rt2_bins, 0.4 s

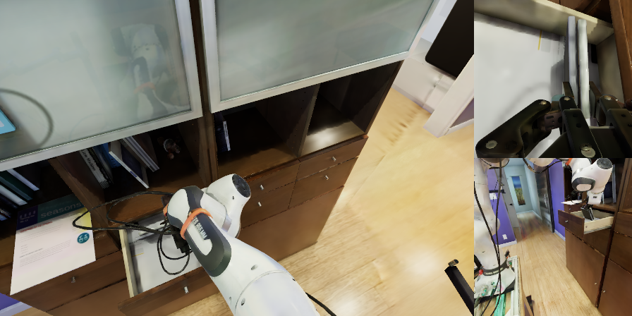R 692 111 343, 32 64 -70, 91 1 42, 19. Camera 229 63 1123, 61 -27 -74, -40 -92 0

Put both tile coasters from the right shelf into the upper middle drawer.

0 128 128 128 128 128 128 255
